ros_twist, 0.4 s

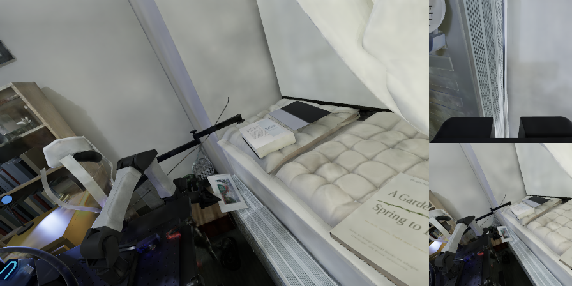R 297 311 -143, 92 -1 -40, 40 3 92, 2. Camera 400 -387 457, -1 91 -42, 90 -17 -39

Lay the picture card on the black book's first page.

twist: {linear: {x: 0.000, y: -0.001, z: -0.001}, angular: {x: 0.00, y: 0.00, z: 0.00}}
gripper: {position: 0.000}
